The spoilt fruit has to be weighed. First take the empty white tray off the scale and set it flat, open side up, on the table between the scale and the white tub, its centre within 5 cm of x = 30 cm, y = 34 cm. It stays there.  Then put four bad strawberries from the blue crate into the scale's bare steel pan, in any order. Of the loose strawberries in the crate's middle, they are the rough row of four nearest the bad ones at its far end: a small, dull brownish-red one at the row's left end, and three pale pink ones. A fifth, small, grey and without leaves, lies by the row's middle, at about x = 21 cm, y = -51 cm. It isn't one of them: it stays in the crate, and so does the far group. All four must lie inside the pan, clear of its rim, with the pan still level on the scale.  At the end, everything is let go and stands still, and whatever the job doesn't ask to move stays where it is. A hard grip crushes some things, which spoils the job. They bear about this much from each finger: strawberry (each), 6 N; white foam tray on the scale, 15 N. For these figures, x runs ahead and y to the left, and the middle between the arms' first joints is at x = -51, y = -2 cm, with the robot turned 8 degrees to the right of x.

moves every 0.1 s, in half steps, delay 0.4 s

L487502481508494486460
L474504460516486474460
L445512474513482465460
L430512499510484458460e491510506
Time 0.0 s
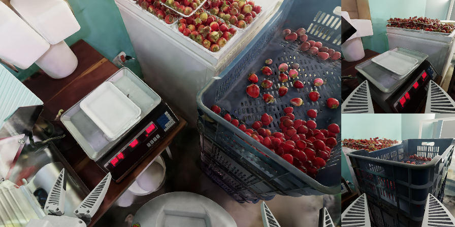C565 R558632251508535593600502491119e526563099 L429637271507541591600502491119e416577110

L423510546503482458460e469556527
L430514578497482459480
L458516612491478464500
L473522633487472469500
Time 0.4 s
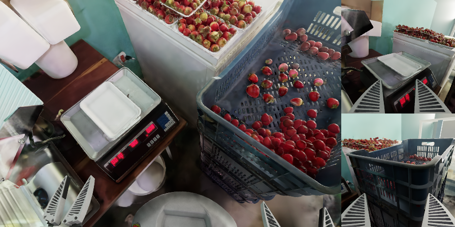C565 R558632251508535593600502491119e526563099 L421638267506532595598481500055e420575109

L507516637488470479500
L526514633486468485500
L533510606488472489500e538612641
L533504585492478494500e533576621
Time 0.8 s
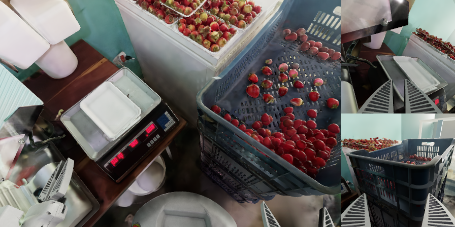C565 R558632251508535593600502491119e526563099 L408644282499536593587455519023e416593120

L526506557494484498500
L521506544496486499500
L510504524498492499500
L500498510e498504513
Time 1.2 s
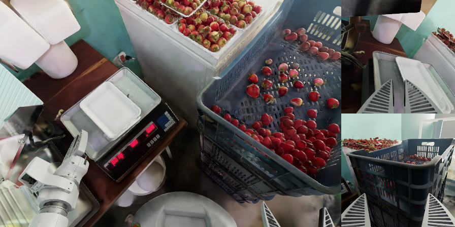C565 R558632251508535593600502491119e526563099 L413649304484547587576450541023e422619145

L494498501
L500500500
hold
hold
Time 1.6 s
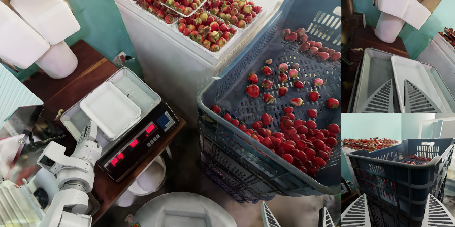C565 R558632251508535593600502491119e526563099 L417650311478550584573451548023e427625157

L496518517491492489500
L491532533483482476500
L496524541488484479500
L500514539495490487500
L496514527496496492500
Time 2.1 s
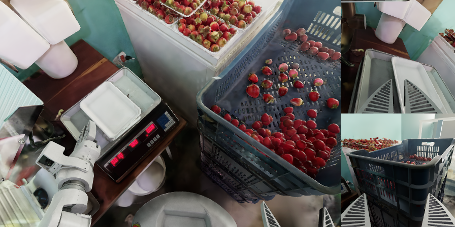C565 R558632251508535593600502491119e526563099 L416651311477551583571451550023e427625159

L498510520499498494500
L500508514
L499506512e486502512
L497504508e486502510
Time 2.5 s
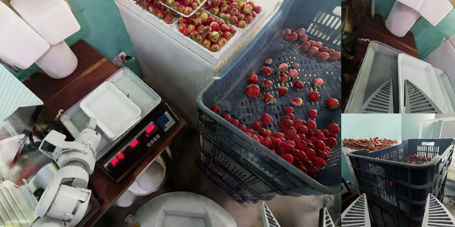C565 R558632251508535593600502491119e526563099 L414656318476561576560448561023e434629172

L498500503
hold
hold
L502498501498500499485
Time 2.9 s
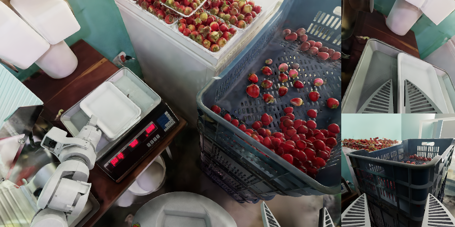C565 R558632251508535593600502491119e526563099 L414658320477561576558446561023e434629175

L502498501498500499485
hold
hold
hold
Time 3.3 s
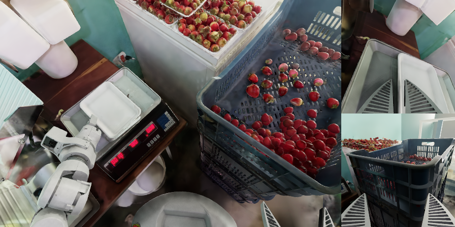C565 R558632251508535593600502491119e526563099 L413658320477561576558447561023e433629175

hold
L499484502502500501500
L498468503
L498452506506500502500
L497444508508500503500
L499466504
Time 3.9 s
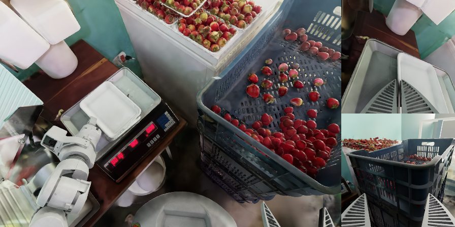C565 R558632251508535593600502491119e526563099 L413658320477562575558447562006e433629176

L502486504
L503496502
L502496501
L502496501
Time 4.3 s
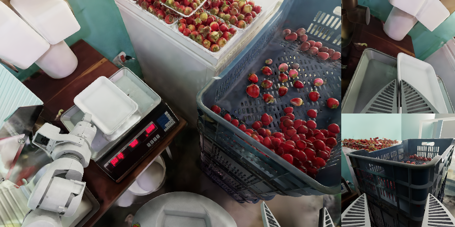C565 R558632251508535593600502491119e526563099 L412650321476559577559446560006e434630177

L502496501
hold
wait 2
R509478491507498500500 L502488518505500503500
R517454483516496499500 L502476538510498510500
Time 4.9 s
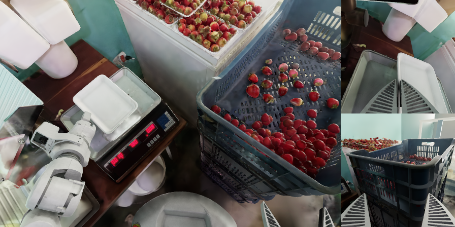C565 R558632251508535593600502491119e526563099 L412649321476559577559446560006e433630178

R528428488523494499500 L487470560512496514500
R533410499526492498500 L478468573511494515500
R532404537524494497500e541530497 L466468591508492516500
R531408571521496498500e555568505 L458468602505492513500
R521424603514498498500 L447472607501490513500
R516442619507500497500 L440476607496488512500e509474623
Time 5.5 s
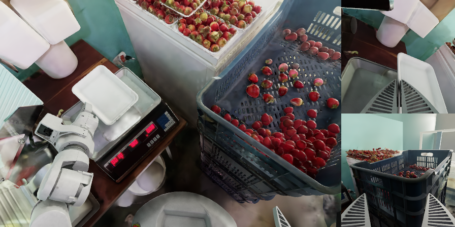C565 R563620249505523597600503495119e528562098 L412644330471552580562446557006e432630184

R511458630501502498500 L433490602490486508500e514462630
R511470635498504499500 L440504602486486502500
R509484636495506497500 L435524589480482498500
R511490637493506495500 L428540574475480494500
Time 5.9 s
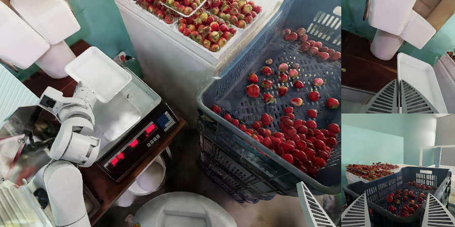C565 R570605264504513599600502496119e539577102 L404640349462548579563451560006e430628203

R511504635488506496500e583620712 L438558550472480490500
R518514635485508497500e561588723 L446572525470480487500e495418597
R524526629482510497500 L460580501474484484500e495430573
R530536624482514502500 L491576499478490482500
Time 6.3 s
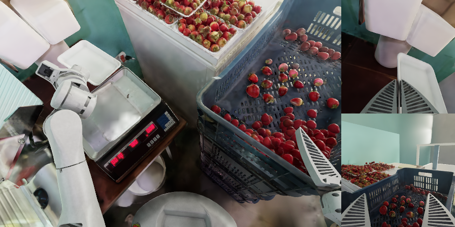C565 R573603290509517598600501491119e556608125 L391646367453558567556461573006e430618228

R534552612478514504500 L488566489483492486500
R535564603477514506500e488494656 L481550489487492491500
R533572585475514507500e490486625 L483542493490494493500
R537578570475516507500 L483534500493496495500
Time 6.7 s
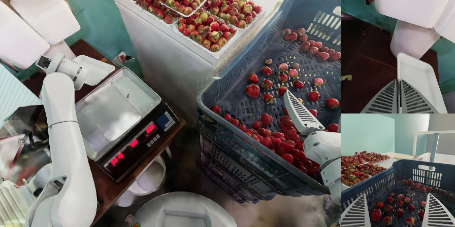C565 R577612315516531594599499484119e566626166 L381664370453575547542472586006e428604245

R529570550479512505500 L482524505495498497500e479462522
R521558532484508506500 L482516505e479462519
R519544518488508504500 L503504517
R512538514490506503500 L491510506
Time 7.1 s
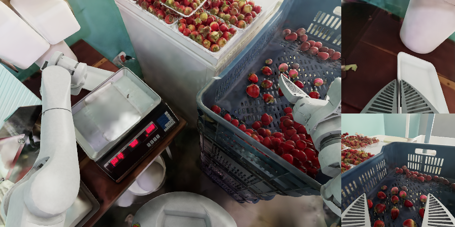C565 R583625332523546586597500475119e563626193 L379674368457582538537477590006e422596251

R504520508495502504500e509494511 L490504503
R502506501e513496502 L492498501
R504498501 L494498501
L496500499
